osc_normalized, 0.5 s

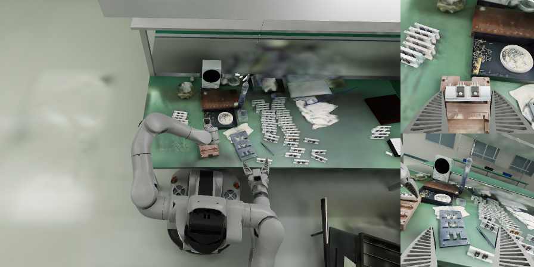R 365 -262 179, 93 -1 -37, 11 -95 30, 119. L 579 19 72, 52 8 -85, 27 -96 8, 90. Camera -188 24 1378, 51 2 -86, 8 -100 2

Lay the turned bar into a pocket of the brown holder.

[0.000, 0.000, 0.000, 0.000, 0.000, 0.000, -0.98, -0.019, 0.020, -0.015, 0.001, 0.006, -0.001, -0.43]
